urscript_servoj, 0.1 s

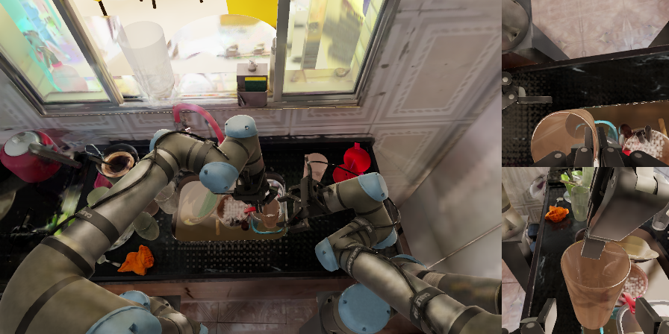R joints -60 -68 -152 -15 129 -43, 281 -106 309, 9 78 -62, 99 -11 1, 80. L joints -115 -87 -108 -85 77 162, 285 -45 335, -26 -13 -96, 10 98 -16, 7. Camera -115 -31 1179, 55 1 -84, -2 -100 -2
servoj([-1.0555, -1.1907, -2.6557, -0.2632, 2.2585, -0.7440]) # right
rq_move(21) # right
servoj([-2.0156, -1.5107, -1.8857, -1.4775, 1.3379, 2.8277]) # left
rq_move(234) # left

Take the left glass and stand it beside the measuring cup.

servoj([-1.0283, -1.2186, -2.6659, -0.2089, 2.2430, -0.7155]) # right
rq_move(23) # right
rq_move(254) # left
